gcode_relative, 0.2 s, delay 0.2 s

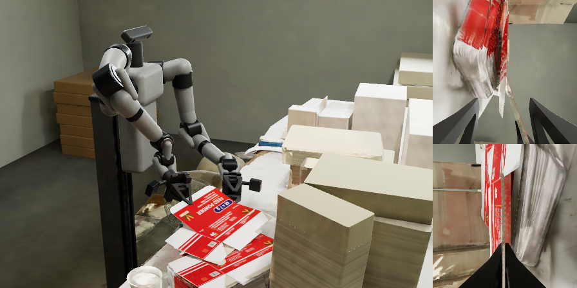R 353 -354 128, 77 -54 -35, -36 8 -93, 2. L 448 -189 91, 41 -91 -3, 5 -1 100, 49. Camera 926 -1647 841, -33 88 -34, 94 35 0

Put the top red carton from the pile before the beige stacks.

T1 G91 G1 X0.4 Y0.5 Z0.5 A0.1 B0.1 C0.1 S0.0
T2 G91 G1 X0.0 Y0.0 Z0.0 A0.0 B0.0 C0.0 S49.4
